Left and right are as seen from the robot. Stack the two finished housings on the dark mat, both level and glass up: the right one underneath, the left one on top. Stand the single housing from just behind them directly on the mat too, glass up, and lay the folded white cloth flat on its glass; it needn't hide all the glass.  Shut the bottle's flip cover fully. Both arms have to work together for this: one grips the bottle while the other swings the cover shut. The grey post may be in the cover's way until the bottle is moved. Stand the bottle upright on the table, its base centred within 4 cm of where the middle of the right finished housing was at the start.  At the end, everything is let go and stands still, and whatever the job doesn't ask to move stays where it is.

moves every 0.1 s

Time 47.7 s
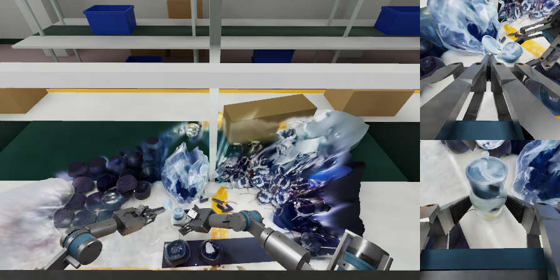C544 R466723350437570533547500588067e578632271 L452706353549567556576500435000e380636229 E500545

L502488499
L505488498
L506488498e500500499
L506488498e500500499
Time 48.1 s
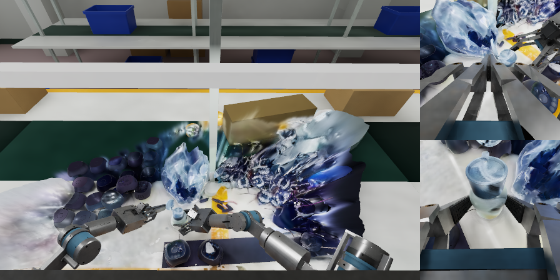C544 R466723350437570533547500588067e577632271 L453700353549567556576500435000e381636228 E500545

L508491497
L511494496
L512494496
L512494496
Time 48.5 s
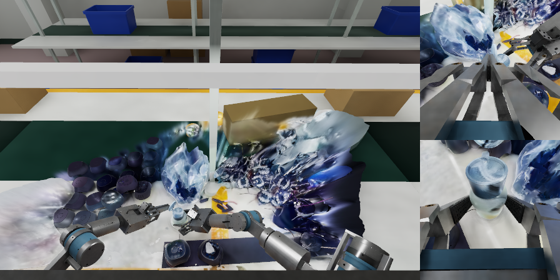C544 R466723350437570533547500588067e577632271 L458697351549567556576500435000e385637227 E500545

L512497496
L513500496
L513502496
L513502496
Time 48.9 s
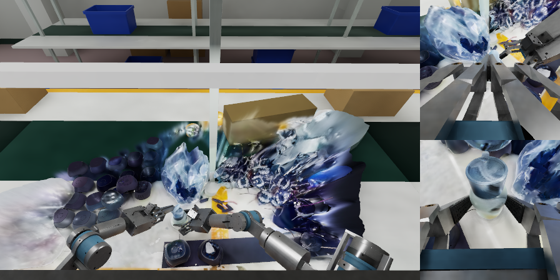C544 R466723350437570533547500588067e577632271 L462696350549567557576500435000e389638226 E500545

L512505497
L510508497
L509509497e503501499
L509510497e503501500
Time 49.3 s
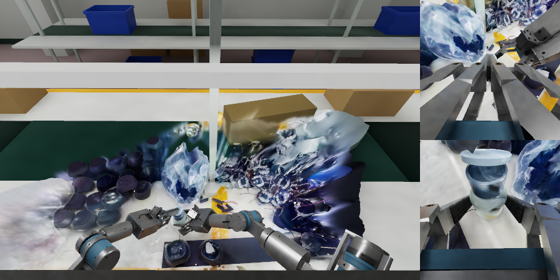C544 R466723350437570533547500588067e577632271 L468700348549567556576500435000e393639225 E500545

L506507499
L503505500
L501504500
L500503500
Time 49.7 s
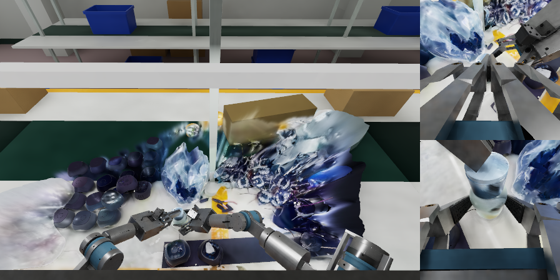C544 R466723350437570533547500588067e577632271 L469702348549567556576500435000e394639225 E500545

L500502500
L500503500
R500499500500500500518 L500497500
R500499499500500500518 L499490500
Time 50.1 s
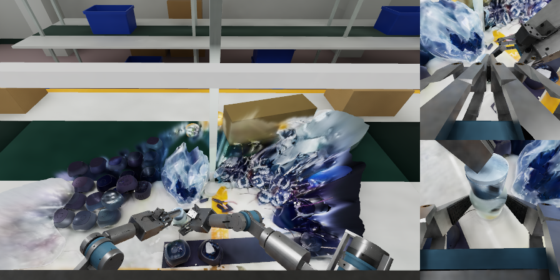C544 R466723350437570534547500588076e578633270 L469702348549567556576500435000e394639225 E500545

R504495497500500500513e505504493 L497490497500500500540
R509492496 L496490495500500500540
R511492495 L495491494500500500540
R511493495 L495491494500500500522
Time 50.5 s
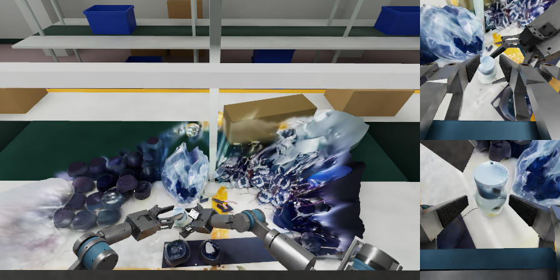C544 R468720348436570533546500589083e581634268 L468697347549566557576500435041e393639223 E500545

R510492495 L495491494500500500509
R508495496 L497494496e491498499
R508495497 L497494496e490498500
R509493495 L495492495
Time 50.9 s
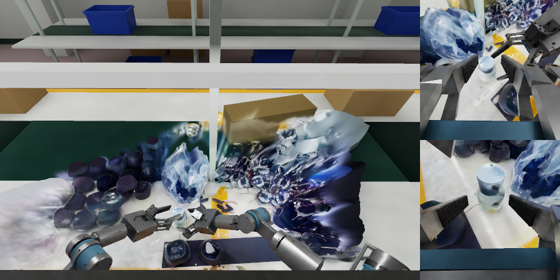C544 R471717346436570533546500589083e586636266 L466694345549566557576500435048e389638222 E500545

R510492495 L495490495
R511492495 L495491494
R511492495 L495491494
R508494497 L497494496
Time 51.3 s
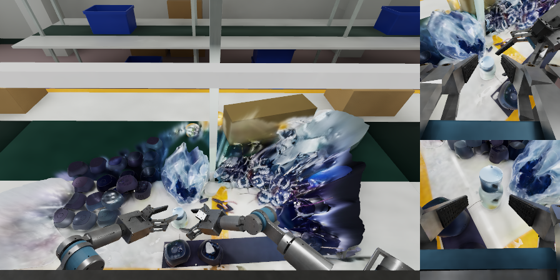C544 R475713344436570533546500589083e591637263 L464690342549566557576500435048e387637220 E500545

R503498499 L499498498
hold
Le496499502
Le496499503
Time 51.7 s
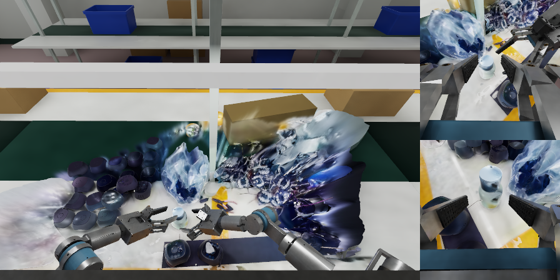C544 R476713344436570533546500589083e592637263 L463690341549567556576499435048e386637220 E500545

hold
hold
hold
hold
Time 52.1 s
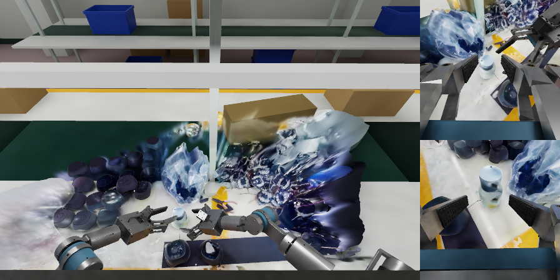C544 R476713344436570533546500589083e592637263 L463690341549567556576500435048e386637220 E500545

hold
hold
hold
hold
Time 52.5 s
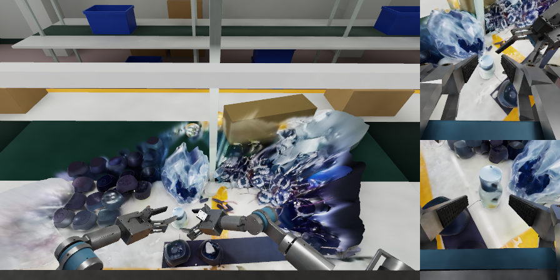C544 R476713344436570533546500589083e592637263 L463690341549567556576500435048e386637220 E500545

hold
hold
hold
hold
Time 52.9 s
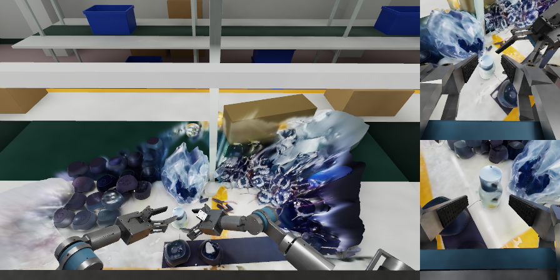C544 R476713344436570533546500589083e592637263 L463690341549567556576500435048e386637220 E500545

done
